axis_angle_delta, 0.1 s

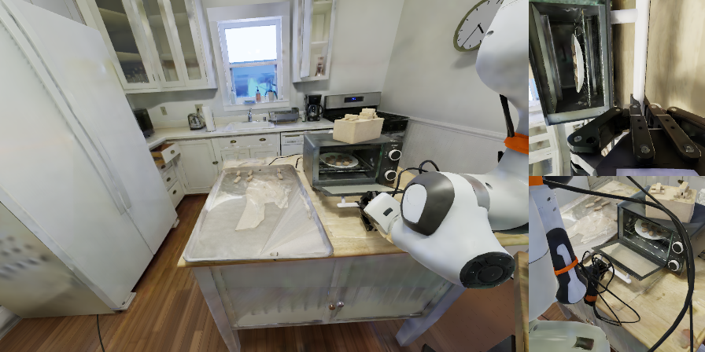R 461 -44 51, 71 -60 -38, -29 24 -93, 7. Camera 298 483 428, 71 -53 -47, -63 -78 -7

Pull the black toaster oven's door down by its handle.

position: -0.4 0.5 -1.3; rotation: -0.63 -0.78 0.00 2.0; gripper: 0.0
